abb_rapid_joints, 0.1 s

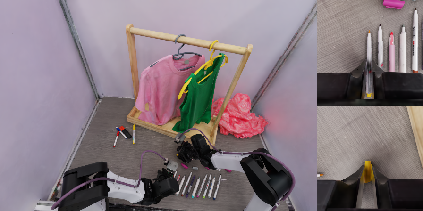R joints 33 102 45 14 -17 -16, 314 -40 19, 40 64 -66, 84 -54 -1, 13. L joints -73 89 31 7 -34 -35, 170 27 19, 68 -32 -65, -42 -91 1, 9. Camera -104 59 864, 68 4 -73, 7 -100 1
T_ROB_R: MoveAbsJ [33.2,101.9,44.7,13.7,-17.2,-15.8], vmax, fine, tool0;
T_ROB_R: g_MoveTo 13.2;
T_ROB_L: MoveAbsJ [-72.7,88.9,31.1,6.8,-34.0,-35.0], vmax, fine, tool0;
T_ROB_L: g_MoveTo 9.0;

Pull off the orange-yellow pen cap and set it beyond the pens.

T_ROB_R: MoveAbsJ [33.2,101.9,44.8,13.6,-17.2,-15.8], vmax, fine, tool0;
T_ROB_R: g_MoveTo 26.4;
T_ROB_L: MoveAbsJ [-72.7,88.9,31.2,6.6,-34.0,-35.0], vmax, fine, tool0;
T_ROB_L: g_MoveTo 21.9;
